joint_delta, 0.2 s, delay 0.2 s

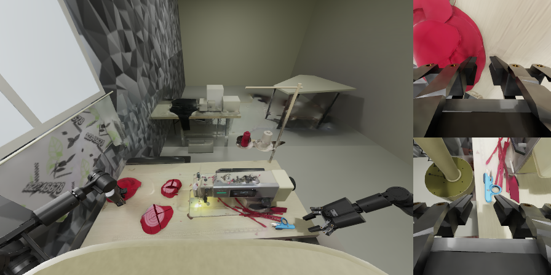R joints -89 26 83 -71 100 86 -107, 394 -500 96, 3 57 -82, 100 -5 0, 39. L joints -108 -64 126 -80 -20 75 33, 559 517 20, 20 12 -97, -86 -45 -23, 23. Torso joints 271. Base. Camera 112 -1 844, 80 0 -61, 0 -100 0

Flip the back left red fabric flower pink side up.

R500500500500500500500499 L503500500497503494498477 B500500501
